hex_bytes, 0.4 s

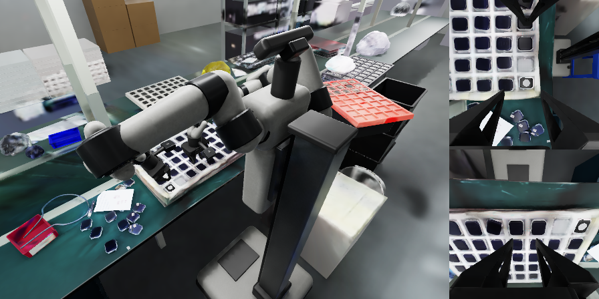R -121 675 735, 1 100 1, -72 1 -69, 41. L -240 657 632, 30 91 29, 67 1 -74, 65. Camera 791, 0 64 77, 100 0 0

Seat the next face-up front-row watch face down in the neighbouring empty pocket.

80294389C7EE7F97FA8C980E7A46D47FBACE80C3E5
